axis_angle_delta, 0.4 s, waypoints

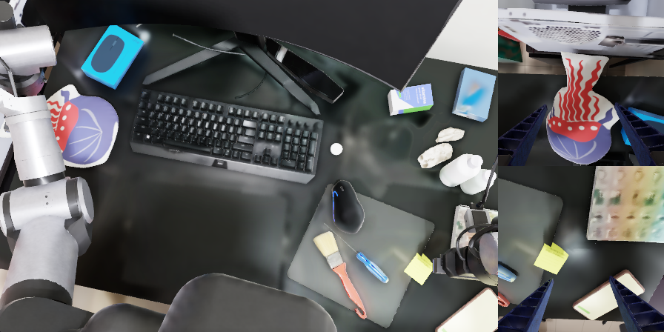R 298 -423 63, 0 0 -100, 17 -99 0, 83. L 396 543 141, -4 38 -93, 100 9 0, 103. Camera 142 -13 1121, 24 6 -97, 26 -97 0

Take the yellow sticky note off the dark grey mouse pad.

right position: 0.1 2.0 0.4; rotation: -0.02 0.00 1.00 25.4; gripper: 8.4
left position: 0.0 0.0 0.0; rotation: -0.52 -0.26 -0.82 0.1
